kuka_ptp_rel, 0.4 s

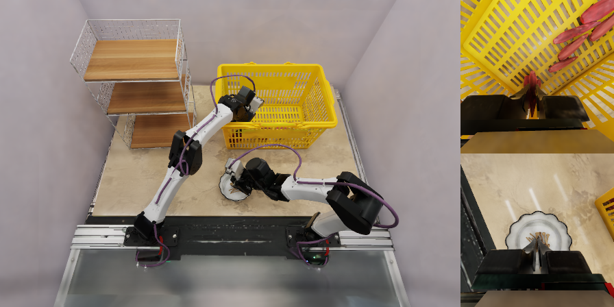R joints 52 83 32 13 -12 -10, 196 -9 42, 30 71 -63, 92 -39 0, 5. L joints -37 148 143 -56 1 3, 463 -43 55, 35 -30 -89, -64 -77 0, 12. Camera -162 17 957, 48 -1 -88, 0 -100 1

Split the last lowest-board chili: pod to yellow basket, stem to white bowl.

R: PTP_REL {A1 -0.15, A2 -0.02, A3 0.00, A4 -0.04, A5 -0.06, A6 -0.03}
R: GRIP(22.2)
L: PTP_REL {A1 0.06, A2 -0.06, A3 0.07, A4 -0.24, A5 -0.05, A6 0.09}
L: GRIP(34.4)
